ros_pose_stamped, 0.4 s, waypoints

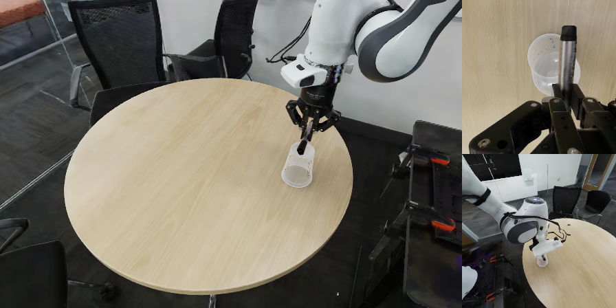R 471 0 171, 0 0 -100, -100 0 0, 16. Camera 409 586 658, 31 -64 -71, -90 -43 -1
pose: {position: {x: 0.4714, y: -0.0002, z: 0.1710}, orientation: {x: -0.706, y: 0.708, z: 0.002, w: 0.001}}
gripper: {position: 0.0155}

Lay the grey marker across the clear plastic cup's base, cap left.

pose: {position: {x: 0.4733, y: 0.0015, z: 0.1424}, orientation: {x: -0.706, y: 0.709, z: -0.002, w: 0.000}}
gripper: {position: 0.0001}
